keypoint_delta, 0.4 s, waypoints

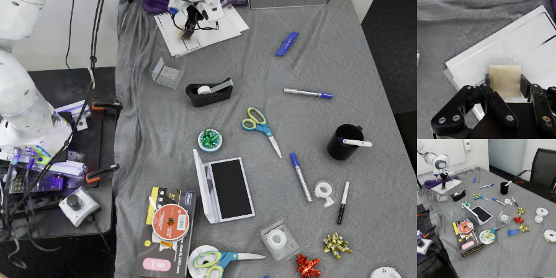R -83 1016 961, -37 92 9, 19 -2 98, 51. Camera 1046, 0 89 45, 100 0 0

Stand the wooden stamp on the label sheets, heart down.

R498506503509499534495502456
